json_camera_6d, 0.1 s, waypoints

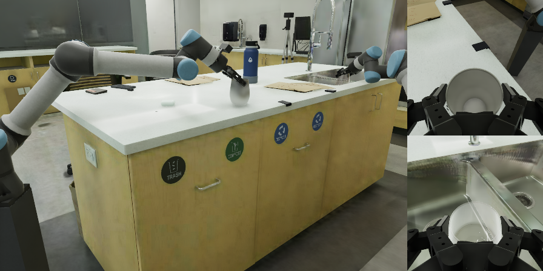R 889 -382 1973, -20 28 94, 97 -10 23, 72. L 158 -229 1318, 75 54 38, 23 32 -92, 76. Camera 325, -1 -94 -33
{"right": {"position": [0.889, -0.382, 1.973], "rotation": [-0.155, -0.956, 0.247, 0.968, -0.097, 0.233], "gripper": 0.072}, "left": {"position": [0.158, -0.229, 1.318], "rotation": [0.616, -0.778, -0.122, 0.228, 0.324, -0.918], "gripper": 0.076}}

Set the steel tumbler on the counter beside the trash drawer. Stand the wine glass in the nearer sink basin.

{"right": {"position": [0.890, -0.380, 1.974], "rotation": [-0.155, -0.956, 0.251, 0.968, -0.096, 0.233], "gripper": 0.032}, "left": {"position": [0.157, -0.228, 1.318], "rotation": [0.617, -0.777, -0.123, 0.225, 0.324, -0.919], "gripper": 0.036}}
